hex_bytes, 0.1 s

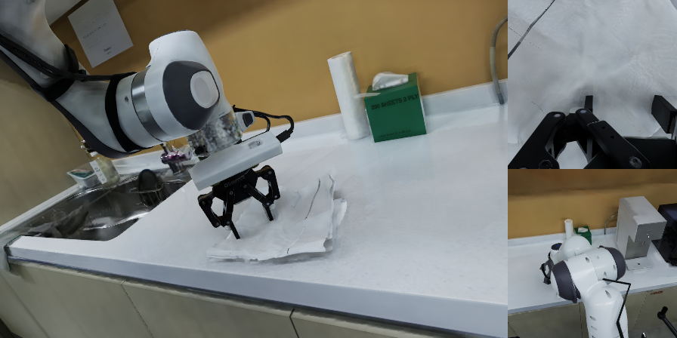R -104 288 525, 1 100 4, -97 2 -26, 61. Camera 299, -12 32 94, 94 34 0

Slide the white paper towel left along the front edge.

7FF7FF7F780080080045C
